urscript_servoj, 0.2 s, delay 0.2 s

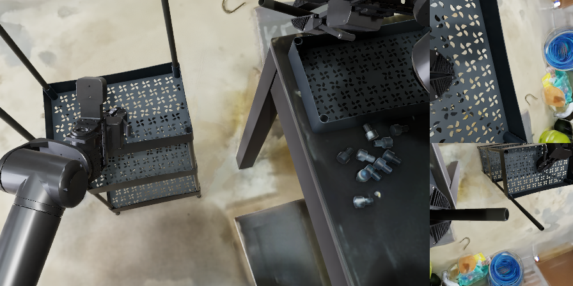R joints -69 -58 57 -122 -8 60 59, 536 -187 948, 46 33 -82, 89 -16 44, 12. L joints -19 20 -24 -87 36 50 16, 564 169 610, 66 -13 -74, -19 -98 0, 0. Camera 147 -4 1467, 35 -4 -94, -12 -99 0
servoj([-1.1999, -1.0111, 0.9889, -2.1352, -0.1468, 1.0453, 1.0261]) # right
rq_move(221) # right
servoj([-0.3391, 0.3576, -0.4236, -1.5237, 0.6203, 0.8724, 0.2852]) # left
rq_move(255) # left

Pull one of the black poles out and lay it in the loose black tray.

servoj([-1.3935, -1.0013, 1.3288, -1.8494, 0.2591, 0.7981, 1.4101]) # right
rq_move(255) # right
servoj([-0.3403, 0.3576, -0.4236, -1.5230, 0.6207, 0.8738, 0.2845]) # left
